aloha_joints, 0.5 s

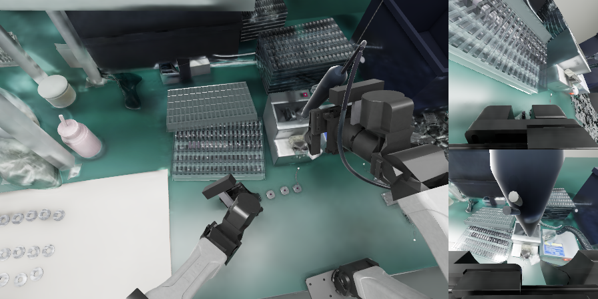R joints -1 71 72 -41 -1 1, 335 -330 246, 77 -6 -64, -9 -100 -2, 74. L joints -54 122 73 11 -14 -62, 292 -165 27, 62 -52 -59, -7 -78 63, 5. Camera 150 -13 788, 39 -14 -91, -35 -94 0
[-0.935, 2.129, 1.276, 0.198, -0.253, -1.074, 0.07, -0.014, 1.238, 1.265, -0.720, -0.018, 0.010, 1.00]

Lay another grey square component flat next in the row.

[-0.935, 2.129, 1.276, 0.198, -0.253, -1.074, 0.28, -0.014, 1.238, 1.265, -0.720, -0.018, 0.010, 1.00]
